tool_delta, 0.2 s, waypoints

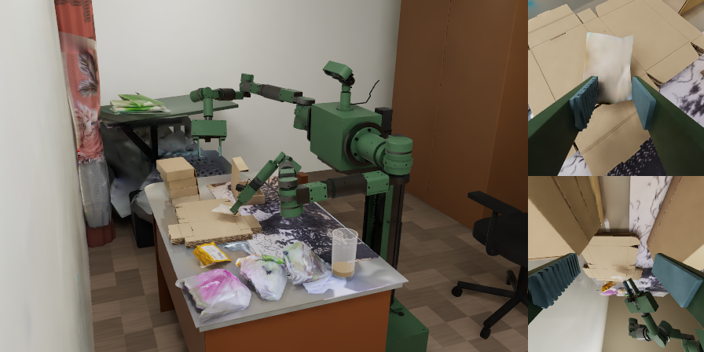R -240 662 2093, 5 88 -48, 97 8 24, 86. L -111 788 1798, -59 79 19, 30 0 95, 38. Camera 876, 0 34 94, 100 0 0

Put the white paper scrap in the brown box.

R500500500 L474635472466501541489
